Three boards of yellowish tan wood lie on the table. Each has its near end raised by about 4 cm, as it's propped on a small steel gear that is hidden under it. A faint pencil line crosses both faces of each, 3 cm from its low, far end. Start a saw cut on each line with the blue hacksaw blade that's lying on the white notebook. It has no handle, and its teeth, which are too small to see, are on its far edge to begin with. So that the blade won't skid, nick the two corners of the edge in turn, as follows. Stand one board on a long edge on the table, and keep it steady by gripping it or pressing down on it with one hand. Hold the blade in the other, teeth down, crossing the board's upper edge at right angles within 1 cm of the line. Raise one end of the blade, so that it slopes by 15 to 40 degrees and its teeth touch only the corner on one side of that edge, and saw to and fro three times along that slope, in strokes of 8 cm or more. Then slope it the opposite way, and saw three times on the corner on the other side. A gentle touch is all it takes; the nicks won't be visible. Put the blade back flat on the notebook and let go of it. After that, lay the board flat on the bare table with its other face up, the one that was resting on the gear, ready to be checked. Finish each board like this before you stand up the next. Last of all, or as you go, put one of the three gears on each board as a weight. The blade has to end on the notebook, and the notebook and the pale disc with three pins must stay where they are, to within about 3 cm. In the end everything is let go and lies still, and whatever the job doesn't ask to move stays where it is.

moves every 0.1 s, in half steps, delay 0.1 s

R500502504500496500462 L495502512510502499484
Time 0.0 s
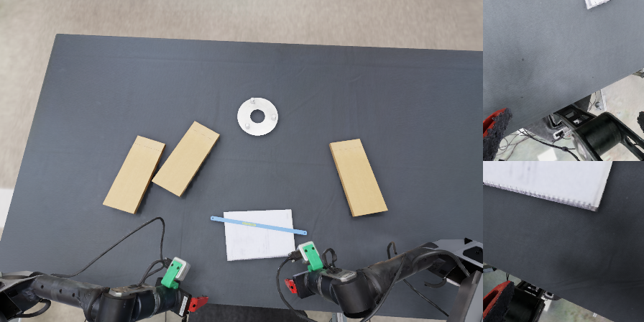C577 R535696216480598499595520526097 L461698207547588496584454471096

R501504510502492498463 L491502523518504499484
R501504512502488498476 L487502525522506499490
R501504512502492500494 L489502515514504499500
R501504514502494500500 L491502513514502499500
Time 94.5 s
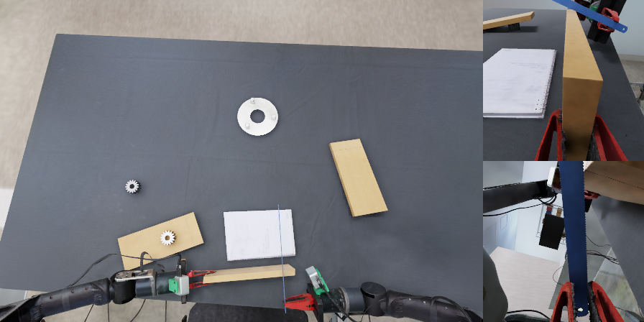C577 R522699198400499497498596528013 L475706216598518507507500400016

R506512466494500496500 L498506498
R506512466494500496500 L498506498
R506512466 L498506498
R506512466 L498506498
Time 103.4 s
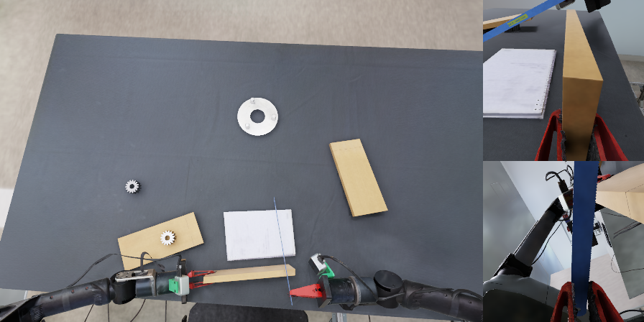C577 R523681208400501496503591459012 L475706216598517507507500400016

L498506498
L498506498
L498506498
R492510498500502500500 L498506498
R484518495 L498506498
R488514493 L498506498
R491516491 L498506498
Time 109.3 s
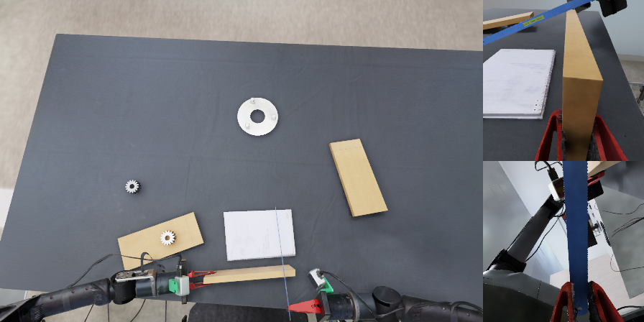C577 R522683198400502497503591458013 L475706215598517507507500400016

R502494472 L496504500
R502492472 L498504500
R502492470 L498504500
R504490470 L496504500
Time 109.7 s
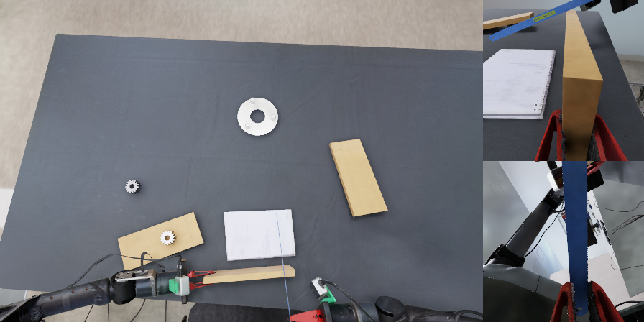C577 R522681193400502497503591458013 L475706215598517507507500400016

R504490470 L498504500
R504490468 L498504500
R504492468 L498504500
R502494472 L498504500
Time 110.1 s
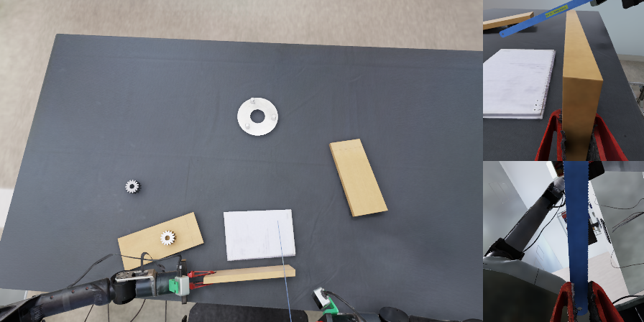C577 R523679188400502497503591458013 L475706215598517507507500400016

R502492474 L498504500
R502488472496500498500 L498504500
R501492480 L498504500
R500502500 L498504500
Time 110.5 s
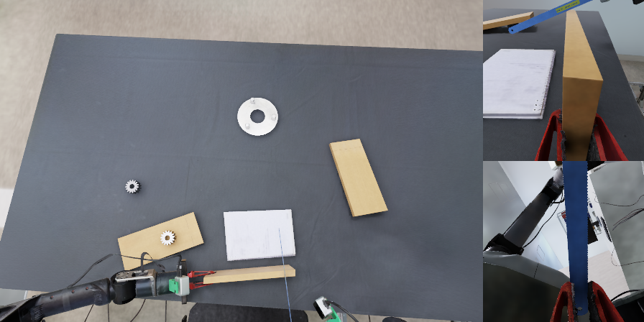C577 R523677183400502497503590457013 L475706215598517507507500400016

R497508518 L496504500
R497508518 L498504500
R497510522 L498504500
R496512526 L498504500
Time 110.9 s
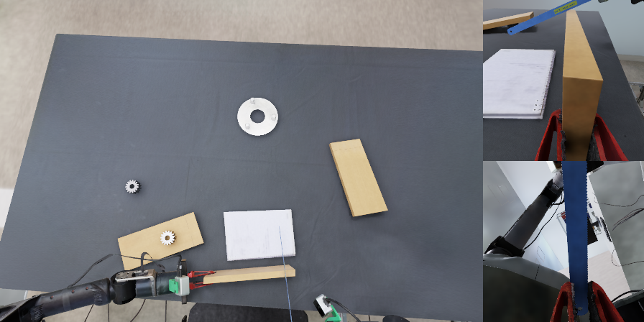C577 R523677185400503497504590456013 L475706215598517507507500400016

R496514530 L498504500
R496512530 L498504500
R496512530 L498504500
R496512530 L498504500
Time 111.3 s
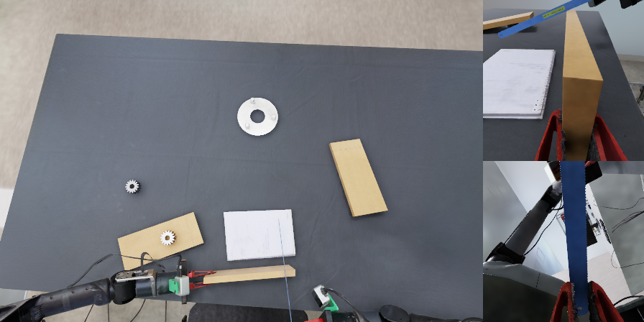C577 R523680191400503497504590456013 L475706215598517507507500400016

R496510526 L498504500
R495510524 L498504500
R496510526 L498504500
R496512530 L496504500
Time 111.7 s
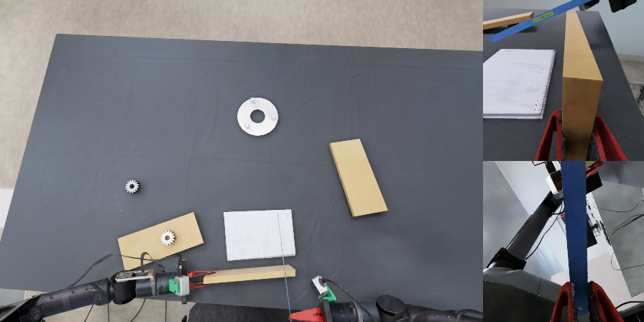C577 R522681196400503497504590456013 L475706215598517507507500400016

R496512530 L498504500
R496512530 L498504500
R496512530 L498504500
R496512526 L498504500
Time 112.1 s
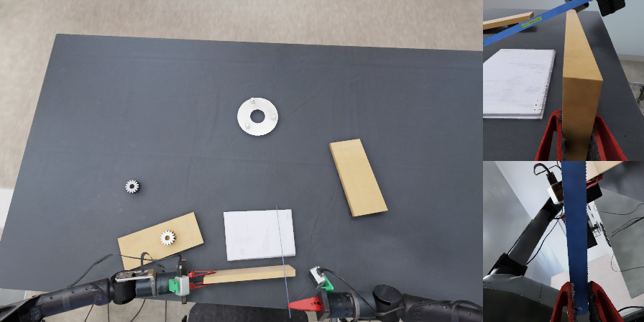C577 R522684201400503497504590456013 L475706215598517507507500400016

R496512526 L498504500
R496514526 L498504500
R497510520 L498504500
R500502498 L498504500
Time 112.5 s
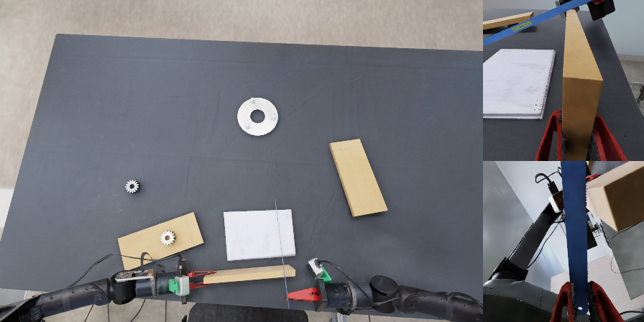C577 R521686206400503497504590456013 L475706215598517507507500400016

R503498480 L498504500
R503498480 L498504500
R505496476 L498504500
R504494472 L498504500
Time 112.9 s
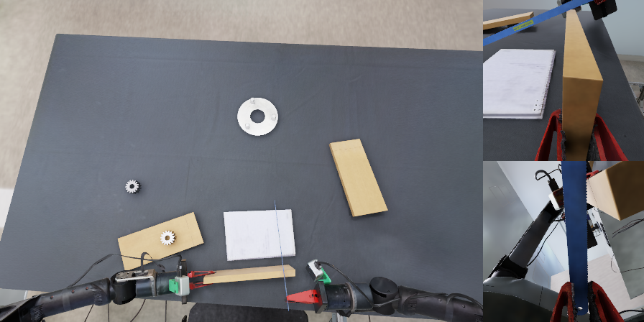C577 R521685204400502496504590457013 L475706215598517507507500400016

R504492468 L498504500
R502492468 L498504500
R502492468496502500500 L496504500
R504490468 L496504500
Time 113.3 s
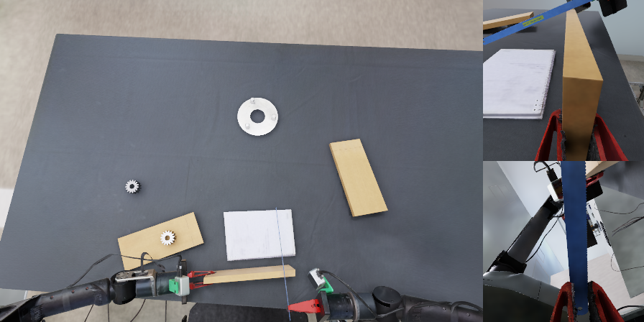C577 R522683198400502497504590457013 L475706215598517507507500400016

R504492472 L498504500
R504494474 L498504500
R502492472 L498504500
R502490468 L498504500
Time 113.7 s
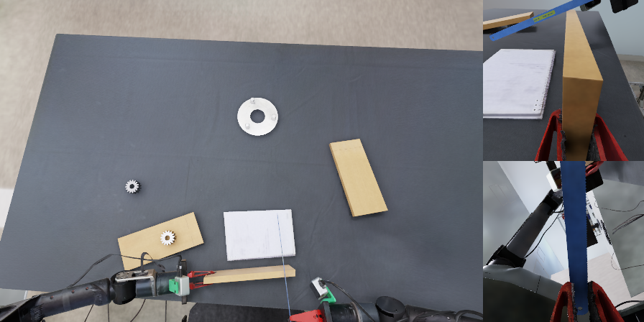C577 R522681193400502497503590457013 L475706215598517507507500400016

R504490468 L498504500
R504490468 L498504500
R504492470 L496504500
R502492474 L498504500
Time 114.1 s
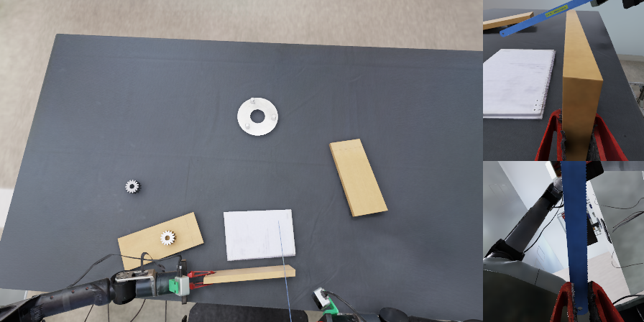C577 R523678187400502497503590457013 L475706215598517507507500400016

R502492474 L498504500
R502490472 L498504500
R503492480 L498504500
R500500502 L498504500
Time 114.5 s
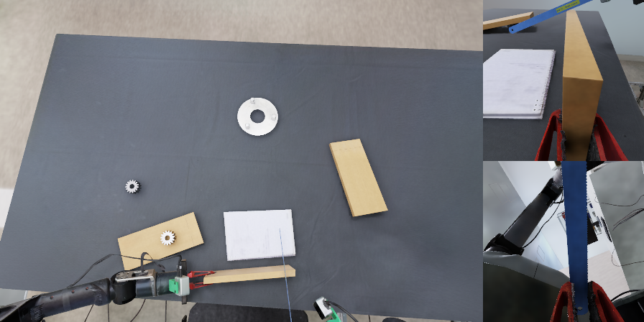C577 R523677183400502497503590457013 L475706215598517507507500400016

R497508518496500500500 L498504500
R497508520 L496504500
R495510522 L496504500
R496512526 L498504500
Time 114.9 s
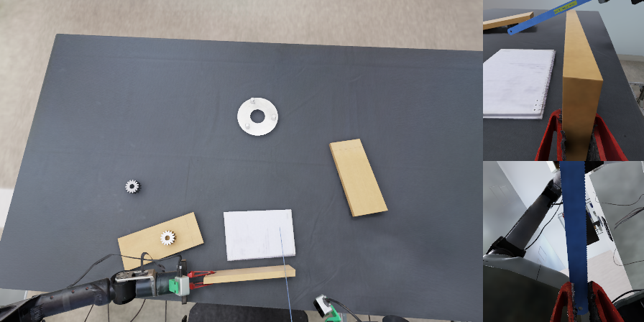C577 R523677186400502497503589455013 L475706215598517507507500400016

R496514530 L498504500
R496514530 L498504500
R496512530 L498504500
R496512530 L496504500
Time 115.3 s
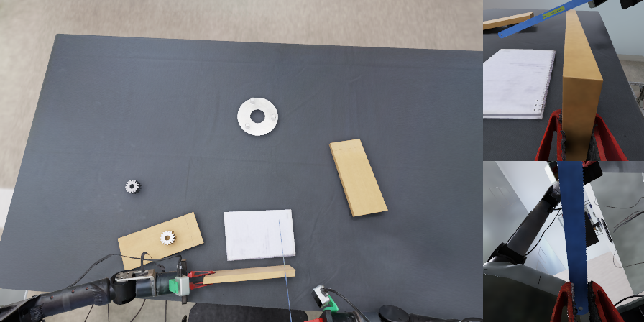C577 R523680191400503497504589454013 L475706215598517507507500400016

R496510526 L496504500
R496510526 L498504500
R496510528 L498504500
R496512530 L498504500
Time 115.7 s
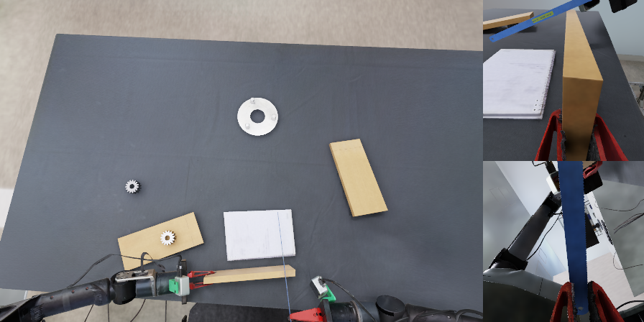C577 R522682196400503497504589454013 L475706215598517507507500400016

R496512530 L498504500
R496512530 L498504500
R496512530 L496504500
R496510526 L496504500
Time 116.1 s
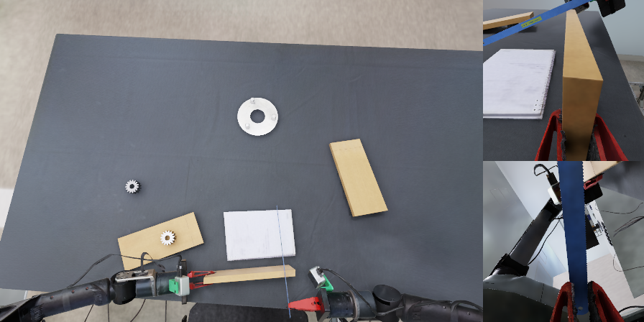C577 R522684201400503497504589455013 L475706215598517507507500400016

R495510522 L498504500
R497510520 L498504500
R497512520 L498504500
R499508514 L498504500
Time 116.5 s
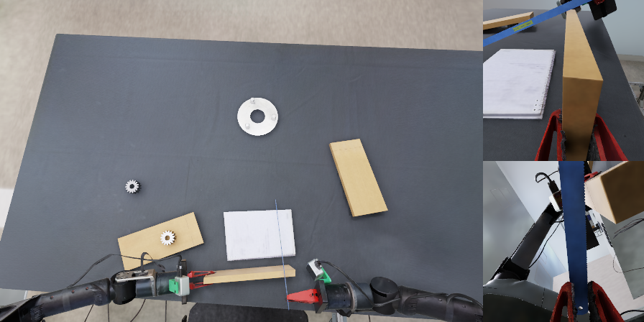C577 R522685205400502497503589455013 L475706215598517507507500400016

R498504506 L496504500
L496504500
R499472510508500500500 L498504500
R497442520516500501500 L498504500
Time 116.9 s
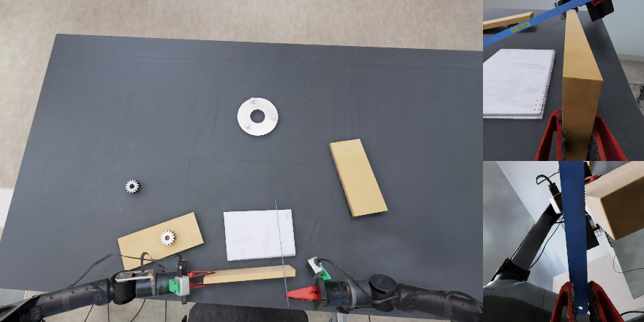C577 R521685207400502497503589455013 L475706215598517507507500400016

R499450516512500501500 L498504500
R504482508 L498504500
L496504500
L496504500
